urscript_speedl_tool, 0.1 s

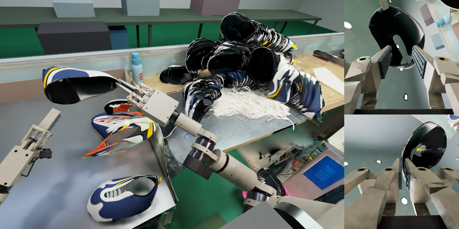R -129 299 433, -88 -25 40, -47 34 -82, 4. L -297 348 330, 32 -37 87, -40 78 48, 34. Base. Head -26 45. Camera 631, 6 69 72, 100 -9 0

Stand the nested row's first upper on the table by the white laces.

speedl(in_tool([-0.052, 0.082, 0.041, -0.17, -0.13, 1.11]), a=5) # right
rq_move(255) # right
speedl(in_tool([0.000, 0.000, 0.000, 0.00, 0.00, 0.00]), a=5) # left
rq_move(141) # left
set_base([0.000, 0.000, 0.00])
set_head([0.00, 0.00])
